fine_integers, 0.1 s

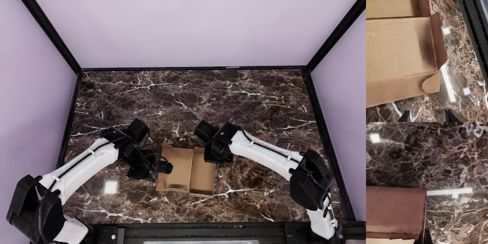R 274 -69 41, -1 0 -100, -13 -99 1, 2. L 201 168 105, -30 -44 -85, -94 27 19, 32. Camera 40 58 908, 42 0 -91, -1 -100 -1
27375,-6901,4055,31300,-2085,-206,187,20141,16822,10500,16221,-20299,2234,3240

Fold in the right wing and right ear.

27355,-6917,4057,31294,-2080,-218,0,20307,16754,8210,14168,-19980,67,3336
